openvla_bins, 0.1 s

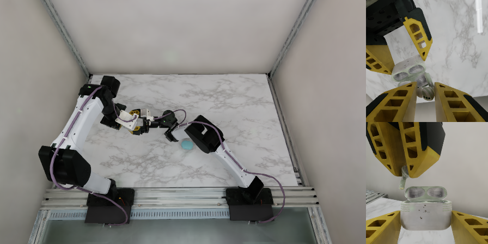R -253 0 933, -96 -1 -27, -9 -94 34, 59. L -272 6 874, 4 41 91, -35 86 -37, 21. Camera 951, 1 -51 -86

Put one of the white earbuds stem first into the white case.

128 128 128 128 128 128 146 128 128 128 128 128 128 43
